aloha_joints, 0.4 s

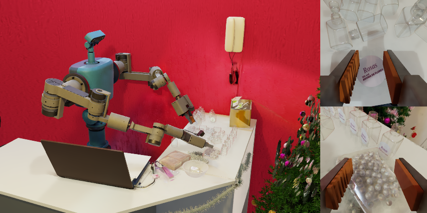R joints -15 88 -15 141 24 -74, 733 -150 53, 72 52 -46, 65 -74 17, 40. L joints -2 93 -58 -63 69 -56, 582 92 69, 57 -10 -82, -18 -98 0, 22. Camera 1028 -1679 821, -32 88 -34, 94 34 0
[-0.030, 1.629, -1.005, -1.099, 1.209, -0.976, 0.32, -0.268, 1.544, -0.265, 2.468, 0.415, -1.298, 0.58]

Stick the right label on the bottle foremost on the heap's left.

[0.009, 1.642, -0.981, -1.065, 1.187, -0.977, 0.28, -0.268, 1.544, -0.265, 2.468, 0.415, -1.298, 0.57]
